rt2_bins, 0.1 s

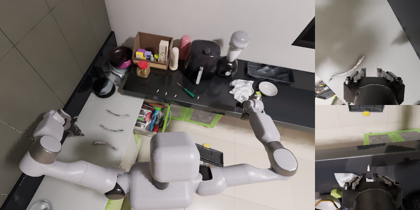R 527 -616 174, 52 -20 -83, 36 93 0, 17. L 357 511 142, 11 -14 -98, 78 62 0, 27. Camera -115 33 1268, 52 -4 -85, -4 -100 2

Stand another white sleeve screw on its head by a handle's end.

0 128 128 127 128 128 128 204 128 128 128 128 128 128 172
